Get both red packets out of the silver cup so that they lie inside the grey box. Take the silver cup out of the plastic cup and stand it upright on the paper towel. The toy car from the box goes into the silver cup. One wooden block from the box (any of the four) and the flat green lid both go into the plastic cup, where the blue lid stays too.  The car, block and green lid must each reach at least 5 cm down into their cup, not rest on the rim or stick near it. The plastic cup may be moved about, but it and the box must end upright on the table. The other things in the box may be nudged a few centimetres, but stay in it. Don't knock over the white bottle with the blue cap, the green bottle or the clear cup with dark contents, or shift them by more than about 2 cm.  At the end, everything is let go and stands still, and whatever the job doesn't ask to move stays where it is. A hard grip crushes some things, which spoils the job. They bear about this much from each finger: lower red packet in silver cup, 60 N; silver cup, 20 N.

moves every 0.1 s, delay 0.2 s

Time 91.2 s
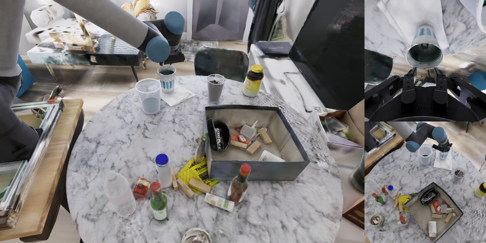C543 R480614477482582554405500468046

R486447486482500495519
R490463490488500496514
R494479494493500498510
R497489497497500499500
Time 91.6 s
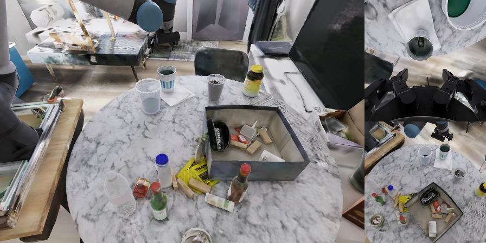C543 R477599473486591540405500468078

R499495499
R500498499
hold
hold
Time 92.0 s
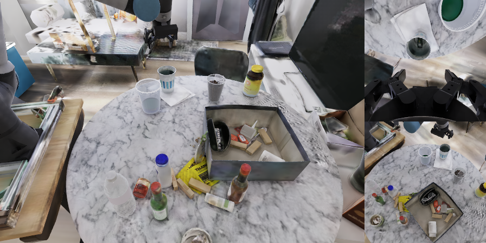C543 R476595472488592536405500468085

hold
hold
hold
hold
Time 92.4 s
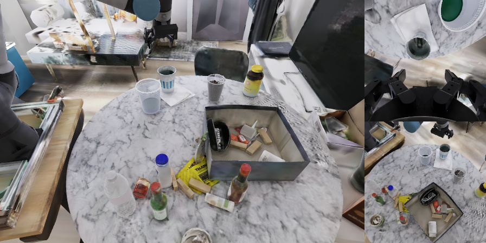C543 R476594472488593536405500468085

hold
hold
hold
hold
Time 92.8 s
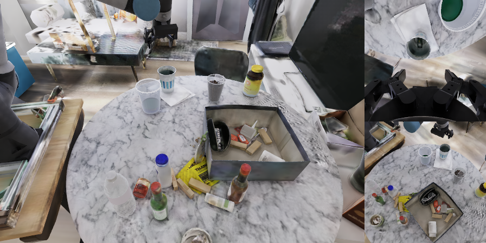C543 R476594472488592536405500468085

hold
hold
hold
hold
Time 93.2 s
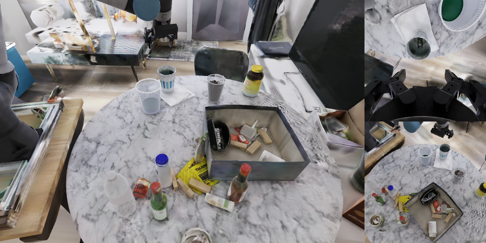C543 R476594472488592536405500468085

done
